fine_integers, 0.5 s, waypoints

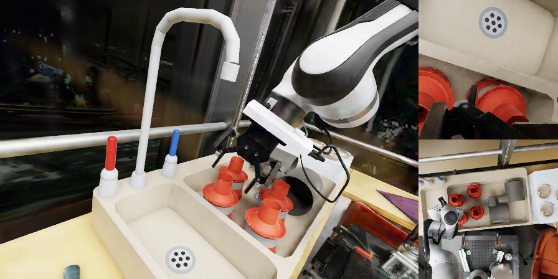R 552 217 188, 18 33 -93, 85 41 32, 91. Camera 313 576 428, 64 -69 -34, -66 -72 23
55241,21660,18786,-15822,-26238,-6037,9060

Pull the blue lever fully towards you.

66626,17076,21290,-18260,-20051,-7731,9040
